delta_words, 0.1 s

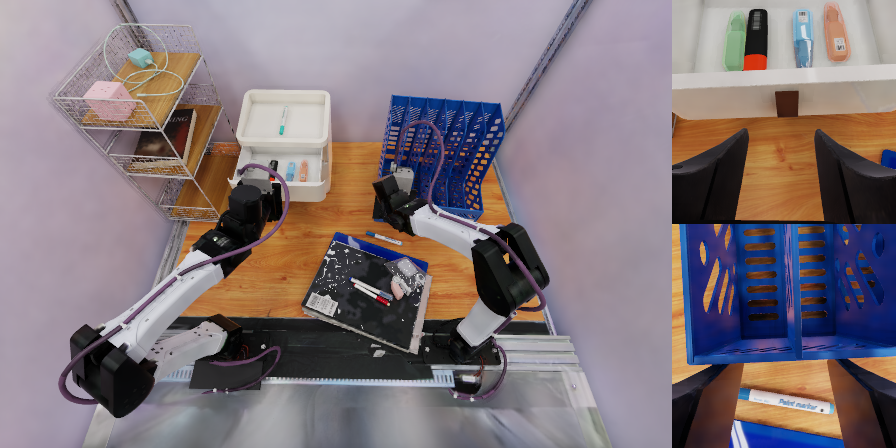R 164 769 505, 13 67 73, 99 -1 -17, 63. L -182 622 453, 6 33 94, 100 2 -7, 46. Camera 860, -1 86 51, 100 1 0

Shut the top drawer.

R left 1 up 8 away 31 tipaway 2 cw 11 tipright 2 open 1 L right 9 down 28 away 40 tipaway 1 tipright 1
